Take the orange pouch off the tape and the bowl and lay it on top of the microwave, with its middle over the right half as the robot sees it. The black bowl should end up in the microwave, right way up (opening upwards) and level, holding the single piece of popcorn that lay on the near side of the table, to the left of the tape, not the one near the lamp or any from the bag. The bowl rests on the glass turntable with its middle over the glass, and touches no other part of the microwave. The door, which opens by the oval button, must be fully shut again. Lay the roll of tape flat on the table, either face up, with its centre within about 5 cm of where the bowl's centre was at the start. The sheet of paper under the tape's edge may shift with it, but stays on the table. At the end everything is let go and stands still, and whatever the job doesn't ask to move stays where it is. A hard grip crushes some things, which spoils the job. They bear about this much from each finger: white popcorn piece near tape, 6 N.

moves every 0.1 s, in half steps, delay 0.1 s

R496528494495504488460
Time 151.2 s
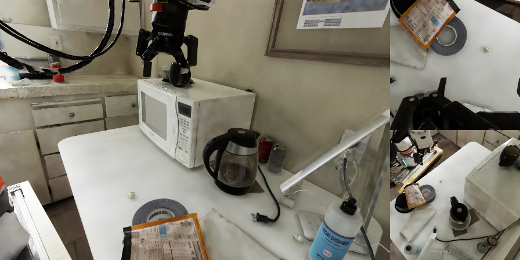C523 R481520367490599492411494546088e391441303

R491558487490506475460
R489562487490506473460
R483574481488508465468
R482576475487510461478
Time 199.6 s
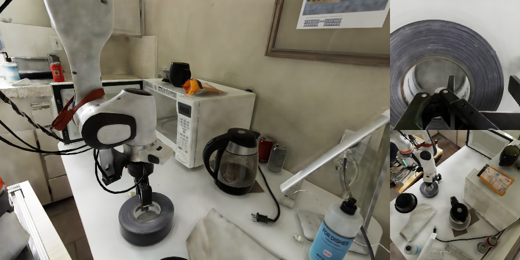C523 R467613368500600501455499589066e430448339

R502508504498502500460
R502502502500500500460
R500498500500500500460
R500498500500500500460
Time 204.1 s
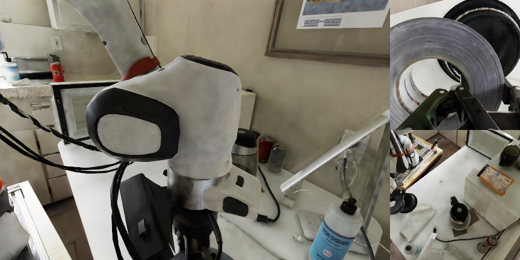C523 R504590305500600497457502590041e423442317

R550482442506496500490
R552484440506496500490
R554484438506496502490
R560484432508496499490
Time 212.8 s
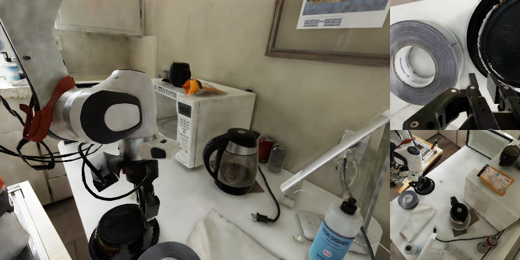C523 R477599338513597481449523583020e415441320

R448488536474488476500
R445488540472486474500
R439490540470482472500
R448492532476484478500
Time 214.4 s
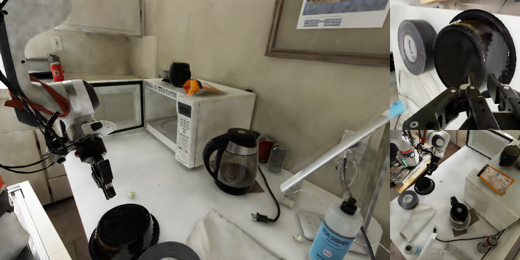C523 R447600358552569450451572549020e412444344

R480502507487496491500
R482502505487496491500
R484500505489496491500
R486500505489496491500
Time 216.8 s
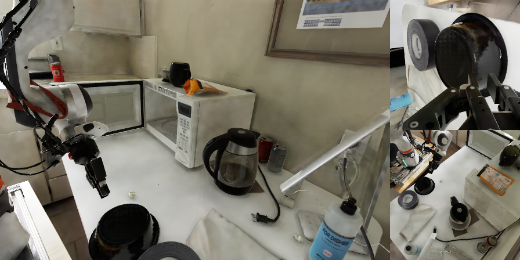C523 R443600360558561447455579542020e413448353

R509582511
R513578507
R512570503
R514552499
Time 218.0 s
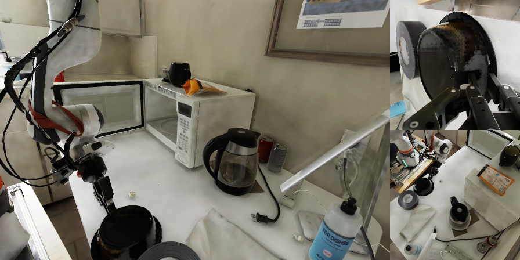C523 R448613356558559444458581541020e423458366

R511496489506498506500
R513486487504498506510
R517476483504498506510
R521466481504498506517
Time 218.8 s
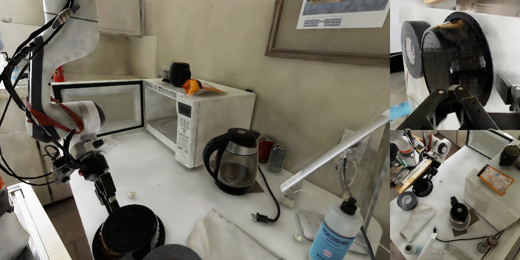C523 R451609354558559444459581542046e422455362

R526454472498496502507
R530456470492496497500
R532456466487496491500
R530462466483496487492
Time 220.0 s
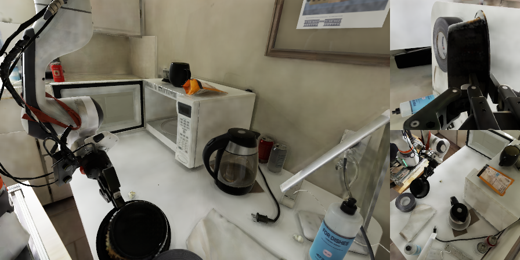C523 R458598348566545439467589531013e419452359

R499508492498502502493
R500508494500502502495
R500508494500502502495
R500508494500502502495
R500508494
R500508494
R500508494
R500508494
R500508494
R500508494
R500508494
R500508494
R500506494
R500506494
R500506494
R500506494
R494480506489494509495
R489454517477484516495
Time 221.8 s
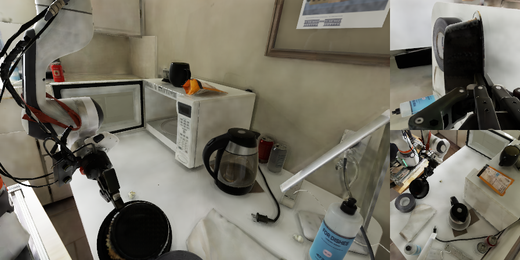C523 R458599348565545439467589530005e419452359

R484430529465476520495
R483412543463468521495
R486414555461466521495
R490422557459464521495
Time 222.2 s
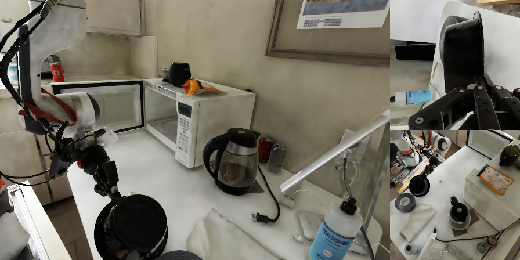C523 R456594349566542438458589516005e417451357

R492440559457466521495
R494454559457468521495
R494462561455468519495
R492468561455468519495
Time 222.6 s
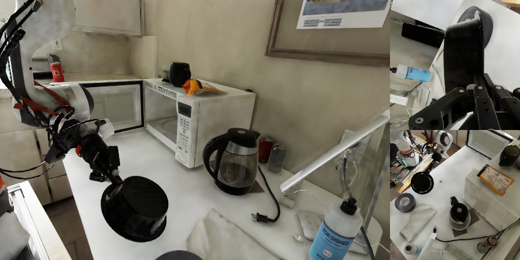C523 R455586358573537442448584488005e412449356

R490474561453470519495
R488478563453470519495
R488478563453470519495
R490478565453468519495
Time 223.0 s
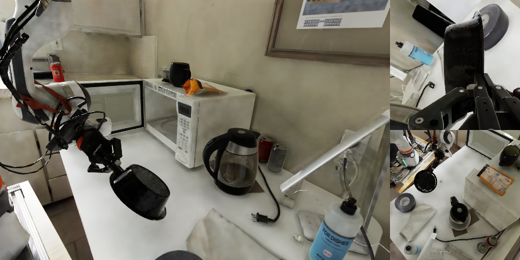C523 R454583365577532445443574463005e411450358

R490478567453468519495
R493476569453466517495
R495476571453466517495
R497476572455464517495
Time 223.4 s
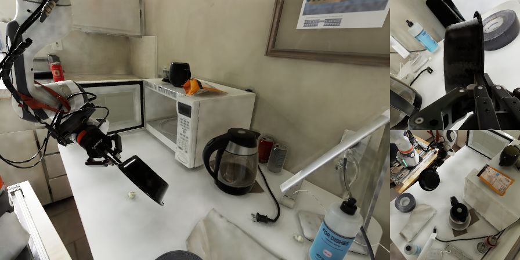C523 R452581372581528449443556440005e410452362

R499478572455464517495
R499478572455464515495
R499478572455464515495
R497480570453466513495
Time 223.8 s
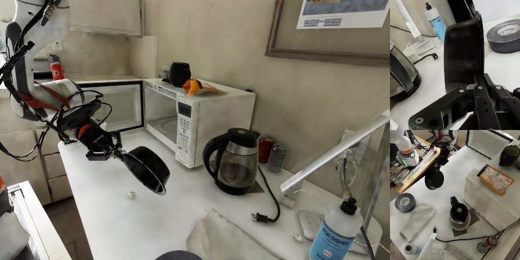C523 R451580380586526456449536422005e409453364

R495482569453466513495
R495484569453466511495
R494486567453466511495
R494488567453468509495
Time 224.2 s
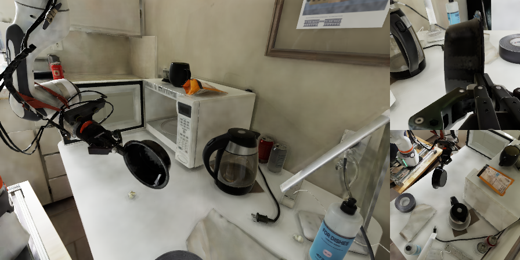C523 R449579387589524462458512410005e409455366

R492490565453468509495
R492492565451468509495
R490494563450468507495
R490494561450470505495
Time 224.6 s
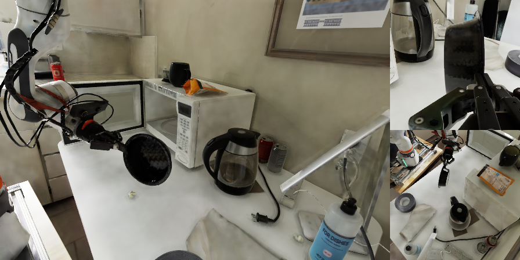C523 R448580393592522469471488405005e408457369

R488496559450470505495
R488500559450470505495
R488502559450470503495
R488502557450470503495
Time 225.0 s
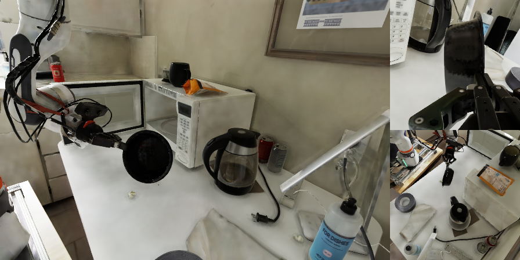C523 R447581399595519475483463408005e408460373

R486502557450470501495
R486502557448470502495
R486502557448470502495
R486502557450470503495
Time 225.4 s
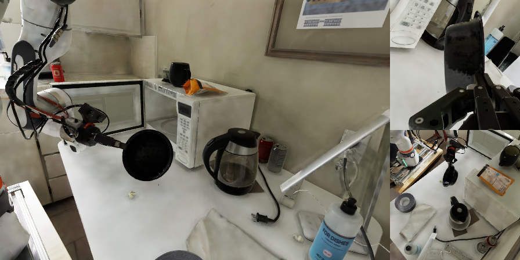C523 R445584403597517482495441419005e407463376

R486502557450470503495
R484502557450470503495
R484502557450470501495
R482502557450470501495
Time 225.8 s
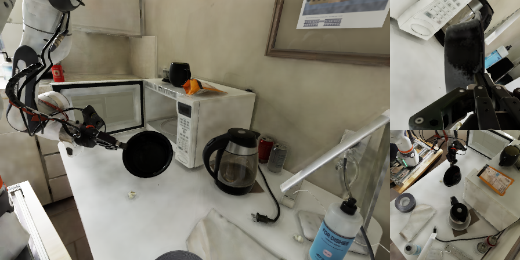C523 R444586408598516490506423437005e407466379

R482504557450470501495
R480508557450470501495
R478514556448472500495
R476522556448472500495
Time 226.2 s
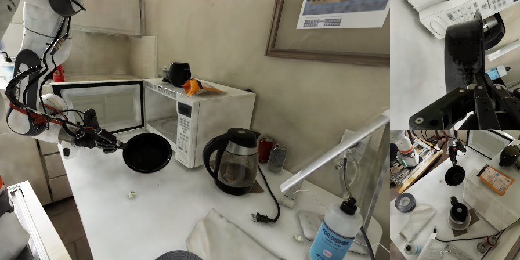C523 R442589413599517498514410459005e406468381

R472530556448474498495
R472532554452476495495
R479524546464480494495
R483520541472482494495
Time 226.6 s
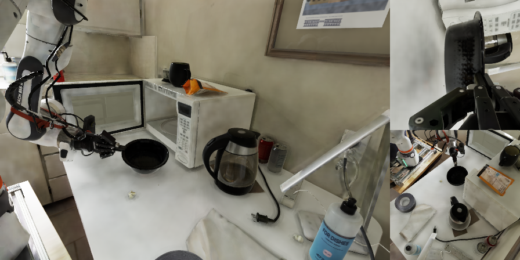C523 R438594417598518504518403485005e406472384

R489514539476484494495
R491510539480486493495
R490506537484488495495
R492504535490490495495
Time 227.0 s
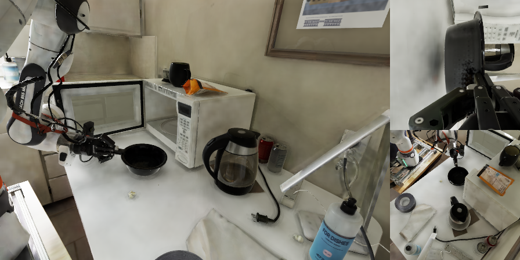C523 R436599419598517506517402497005e405477387

R494504530494492496495
R496504528496492496495
R498504528498492496495
R498498528498492496495
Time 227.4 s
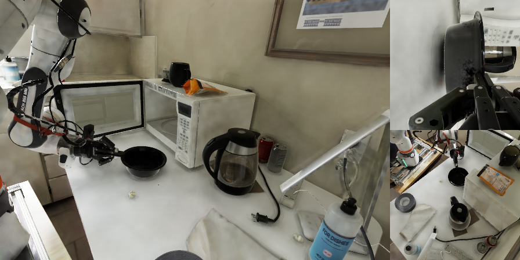C523 R436602420598517507517401500005e405479389

R498494528498492496495
R496492528498494498495
R496490528500494498495
R496490528500494498495
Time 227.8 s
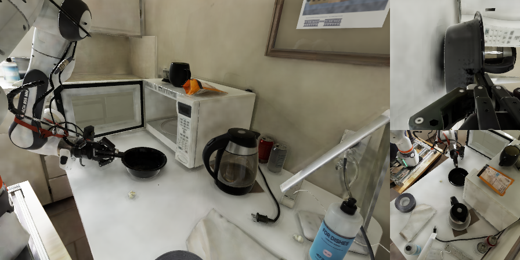C523 R436602420598516507516401501005e404481390

R496490526500492498495
R497490522498494498495
R499492514
R500492506
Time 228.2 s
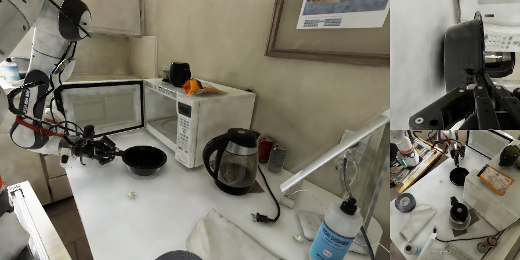C523 R436602422598516509516401501005e404481390

R500494502
R500494500
R500496500
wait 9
R502498498500500500540
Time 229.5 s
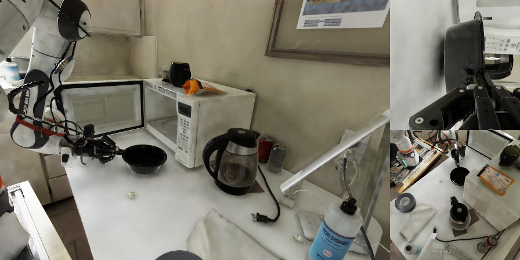C523 R436601423598515509515401502005e404481390

R500500498500500500540
R500500496500500500540
R500500496500500500539
R500500496500500502529
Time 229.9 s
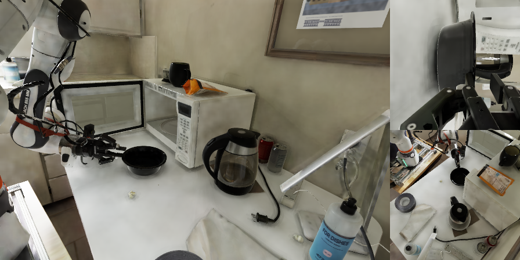C523 R436601423598515509515401502033e404480390

R500500496500500502519
R500500498500500502509
hold
hold
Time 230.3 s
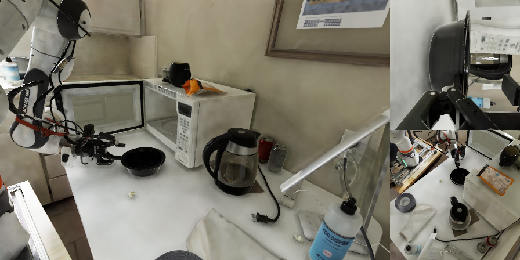C523 R436601423598515510515401502057e404480389

R500504500
R500504500
R500504500
R500504500
R500504500
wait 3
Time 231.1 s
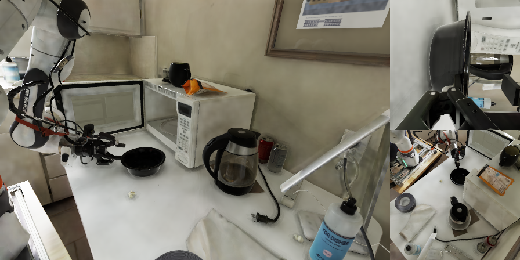C523 R436601423598516510516401502056e404480389

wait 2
R476498496
R449496493
R445486490501502508500
R447476484501502514500
R475458482504504524500
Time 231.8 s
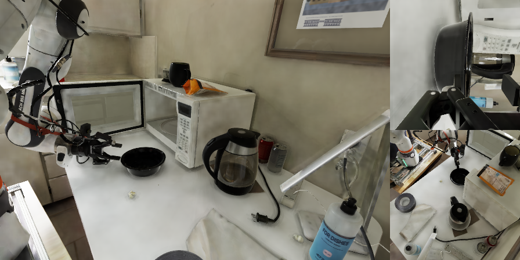C523 R432601423598518510518402502056e403479389

R502444476504504536500
R526434472503506544500
R540426469503506546500
R544420465503506546500
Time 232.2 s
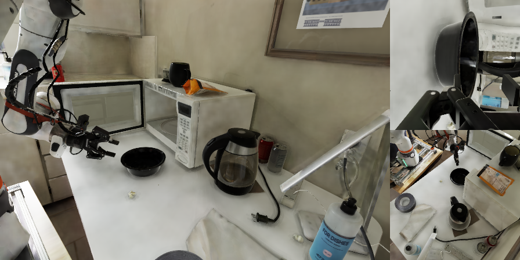C523 R429597422593536510536407499056e406466378

R540420463503504546500
R524438470538524533500
R510454477574546523500
R497476484599566515500
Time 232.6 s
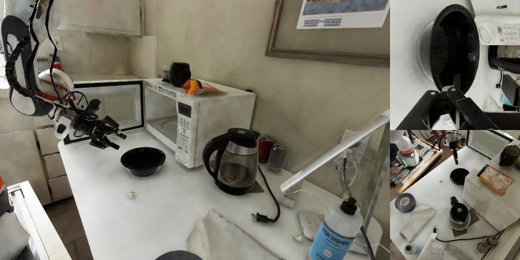C523 R436588419584554508555417488056e408450358

R487496487613576514500
R487504491617582514500
R490504495619584514500
R490504499621586514500
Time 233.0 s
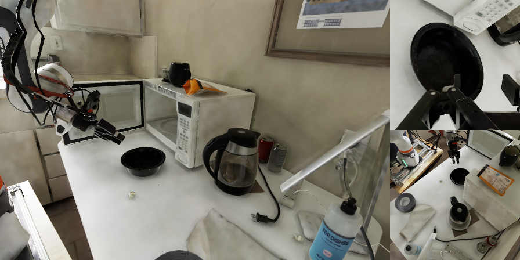C523 R436585417583555509545444430056e406447353

R490502501621586514500
R490502501623586514500
R490502503623586512500
R490500503623586512500
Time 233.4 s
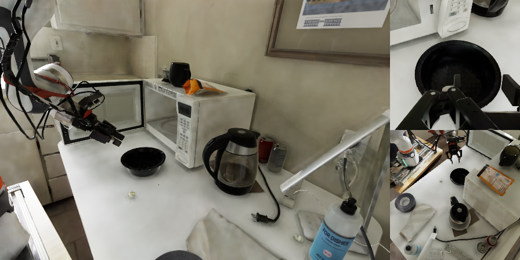C523 R436586417583556509510501401056e406447353

R492500503623586512500
R492500503623586514500
R492500505623586514500
R492498505623586514500
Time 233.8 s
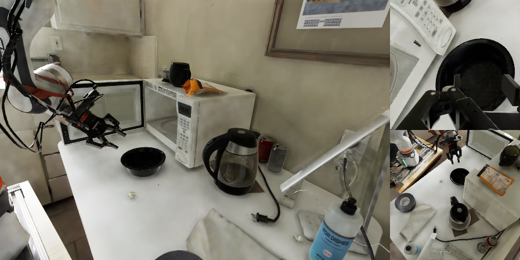C523 R436586417583556509470557423056e406447353

R492498503621586512500
R501500488589576516500
R508504475560564524500
R520504465538556529500
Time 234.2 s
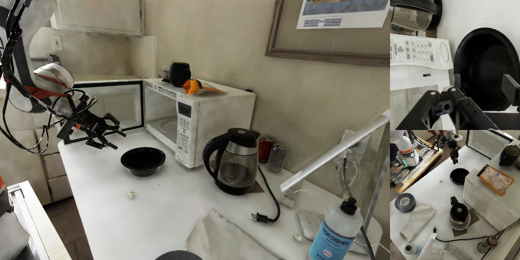C523 R436586416581558507444580478056e406446352

R527502458528550532500
R531502454522548533500
R529502450520546533500
R527504450518546533500
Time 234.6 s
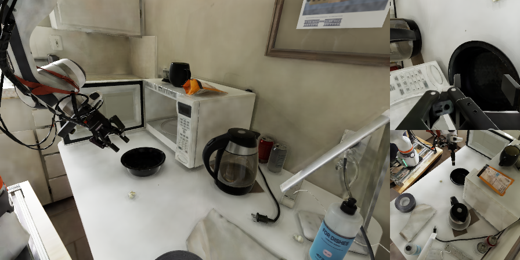C523 R439588411572569498431572502056e406444347

R525504450516544533500
R527504450514542533500
R527504452514542533500
R527506452514542533500
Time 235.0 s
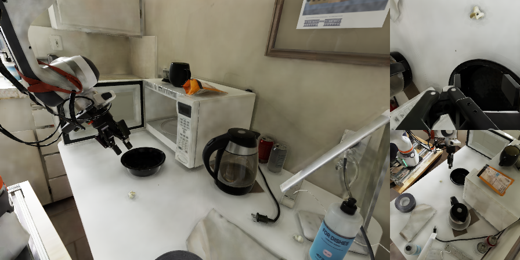C523 R443589404558581490422558524056e405442340

R527506452514542533500
R525508452514540533500
R525508452514540535500
R525508450514540535500
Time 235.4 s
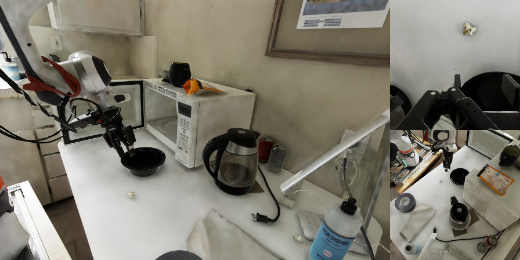C523 R448590397538592487421539548056e405441334

R525508450512540535500
R525510452512540535500
R523512452512538535500
R523514454514538533500
